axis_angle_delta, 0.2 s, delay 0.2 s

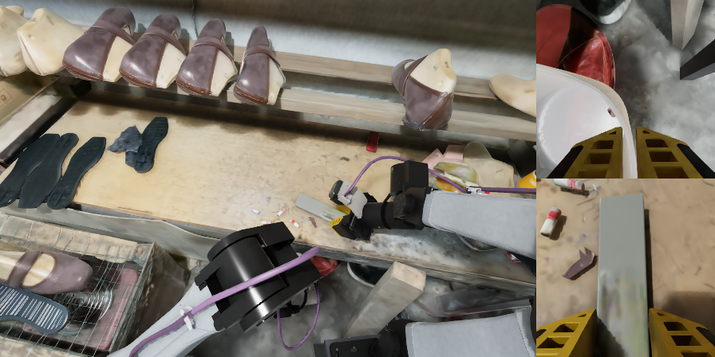R 289 -211 14, 39 50 -78, 83 -55 6, 36. L 154 -111 -204, 13 -51 -85, -99 -5 -12, 6. Camera 52 8 543, 56 -9 -82, -9 -99 4

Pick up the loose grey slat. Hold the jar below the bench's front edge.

right position: -4.2 2.2 -0.7; rotation: -0.07 0.99 -0.10 4.5; gripper: 0.0
left position: 0.0 0.2 -0.2; rotation: 0.92 0.28 0.28 0.4; gripper: 0.0
